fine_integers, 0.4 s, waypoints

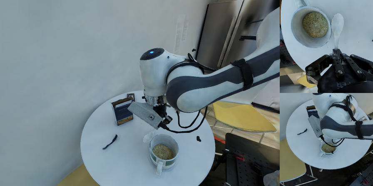R 554 110 120, -4 -17 -99, 97 -24 0, 10. Camera 427 467 532, 45 -71 -53, -86 -51 -3
55351,10971,11957,23837,18676,-2078,975

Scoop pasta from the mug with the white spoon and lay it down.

48406,12907,16389,22703,17613,-4475,0
